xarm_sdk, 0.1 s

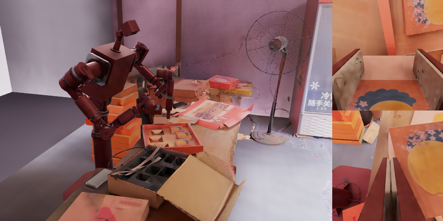R 254 64 128, -12 73 -67, 99 15 -1, 0. L 347 103 121, -6 -1 -100, 31 -95 -1, 45. Camera 977 -1679 846, -32 88 -34, 94 34 0
right.set_servo_cartesian([253.7, 63.5, 127.8, -178.8, -47.9, 97.8])
right.set_gripper_position(0)
left.set_servo_cartesian([347.2, 103.3, 121.4, -179.6, 3.7, 18.3])
left.set_gripper_position(512)

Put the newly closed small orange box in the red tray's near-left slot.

right.set_servo_cartesian([256.6, 54.7, 127.8, -178.7, -47.9, 98.6])
left.set_servo_cartesian([347.0, 95.6, 121.2, -179.6, 3.7, 19.1])
left.set_gripper_position(506)
